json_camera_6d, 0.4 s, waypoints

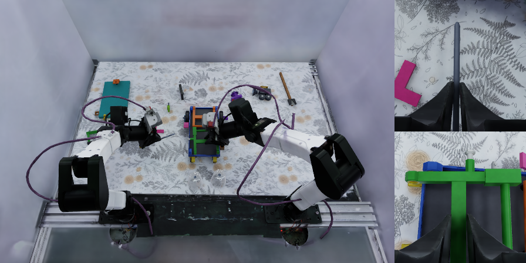R 36 32 930, -86 22 46, -3 -92 39, 14. L -155 24 983, 77 -3 64, 41 79 -45, 5. Camera 937, -1 -50 -86
{"right": {"position": [0.036, 0.032, 0.930], "rotation": [-0.506, -0.328, -0.798, -0.025, -0.919, 0.394], "gripper": 0.014}, "left": {"position": [-0.155, 0.024, 0.983], "rotation": [0.491, -0.607, -0.625, 0.406, 0.794, -0.452], "gripper": 0.005}}

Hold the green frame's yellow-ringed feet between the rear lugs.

{"right": {"position": [0.033, 0.020, 0.935], "rotation": [-0.505, -0.317, -0.803, 0.015, -0.933, 0.360], "gripper": 0.000}, "left": {"position": [-0.126, 0.058, 0.950], "rotation": [0.497, -0.504, -0.706, 0.125, 0.847, -0.517], "gripper": 0.000}}
